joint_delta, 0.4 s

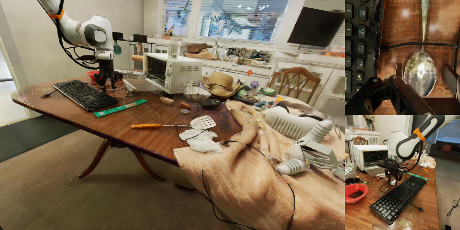R joints 6 46 1 -94 -1 141 101, 675 79 13, 0 1 -100, 100 -6 0, 59. Camera 110 -599 294, 81 37 -45, 46 -88 9

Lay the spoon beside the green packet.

R500496498493499503499501
